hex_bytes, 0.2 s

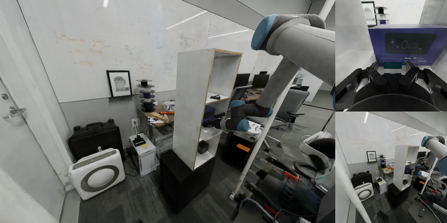R 320 434 768, -51 39 77, 83 0 55, 85. Camera 216, 1 40 92, 100 -2 0

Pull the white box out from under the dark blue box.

7DA7F87A6800800800000
